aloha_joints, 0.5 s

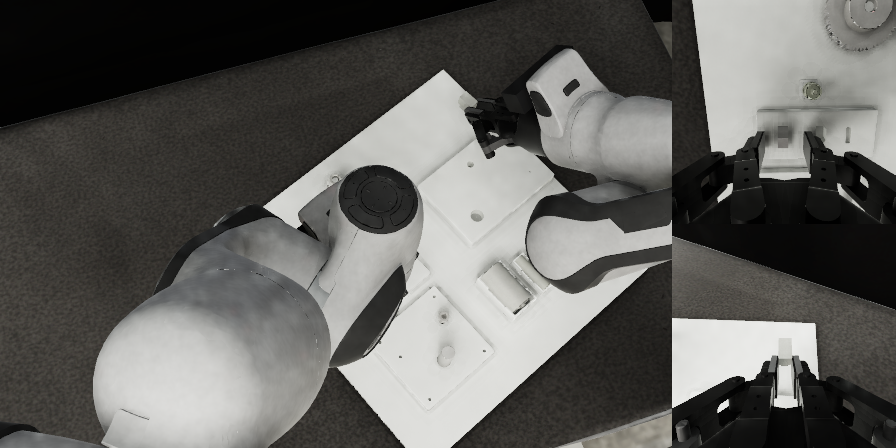R joints -59 43 41 -138 -29 201 -73, 601 -292 83, 64 30 -71, 43 -90 0, 12. L joints -24 26 -13 -130 14 155 -115, 423 -80 36, 1 0 -100, 37 -93 1, 36. Camera 163 41 1033, 34 -11 -93, -30 -95 0
[-0.410, 0.450, -0.231, -2.260, 0.242, 2.700, -2.002, 0.42, -1.030, 0.746, 0.718, -2.401, -0.509, 3.513, -1.274, 0.14]

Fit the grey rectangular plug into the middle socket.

[-0.357, 0.448, -0.281, -1.947, 0.105, 2.355, -1.859, 0.35, -0.932, 0.690, 0.680, -2.465, -0.430, 3.592, -1.261, 0.00]
